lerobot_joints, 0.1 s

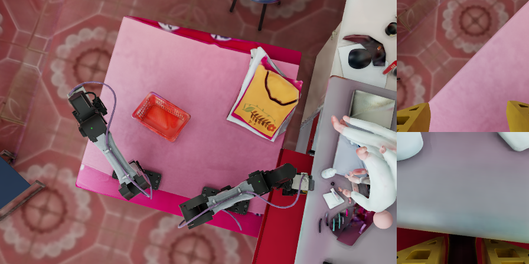R joints -51 52 33 -14 25 15, 131 -464 179, 15 -86 -49, -99 -17 0, 23. L joints 48 69 86 -74 0 0, 179 391 287, 36 40 -84, 75 -66 0, 54. Camera -100 -104 1957, 18 5 -98, 27 -96 0
{"right_j1.pos": -51.0, "right_j2.pos": 51.9, "right_j3.pos": 33.3, "right_j4.pos": -14.3, "right_j5.pos": 25.1, "right_j6.pos": 15.2, "right_grip.pos": 25, "left_j1.pos": 48.4, "left_j2.pos": 69.0, "left_j3.pos": 85.6, "left_j4.pos": -74.4, "left_j5.pos": -0.1, "left_j6.pos": -0.1, "left_grip.pos": 58}

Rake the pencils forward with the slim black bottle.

{"right_j1.pos": -53.1, "right_j2.pos": 57.1, "right_j3.pos": 39.4, "right_j4.pos": -28.6, "right_j5.pos": 19.7, "right_j6.pos": 17.1, "right_grip.pos": 0, "left_j1.pos": 48.4, "left_j2.pos": 69.0, "left_j3.pos": 85.6, "left_j4.pos": -74.4, "left_j5.pos": -0.1, "left_j6.pos": -0.1, "left_grip.pos": 59}
